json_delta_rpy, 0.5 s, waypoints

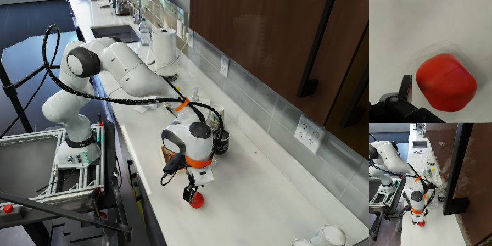R 455 -433 49, 0 3 -100, 71 70 2, 87. Camera 260 -1049 925, 18 76 -63, 97 -23 0

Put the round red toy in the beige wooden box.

{"arm": {"position": {"x": 0.1, "y": -8.8, "z": -19.0}, "rotation": {"roll": -1.5, "pitch": 0.0, "yaw": 3.1}}}
